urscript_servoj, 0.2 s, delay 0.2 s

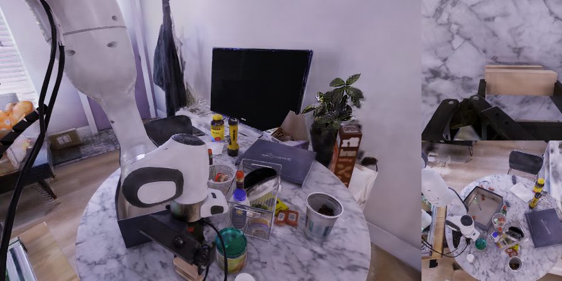R joints -6 22 -13 -151 8 166 -34, 344 -155 46, -14 -2 -99, -12 99 0, 75. Camera 140 -434 571, 67 59 -45, 65 -76 -4
servoj([-0.1074, 0.3805, -0.2283, -2.6323, 0.1345, 2.8993, -0.5938])
rq_move(39)

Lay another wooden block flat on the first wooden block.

servoj([-0.1355, 0.4371, -0.1972, -2.6094, 0.1526, 2.9364, -0.6098])
rq_move(152)
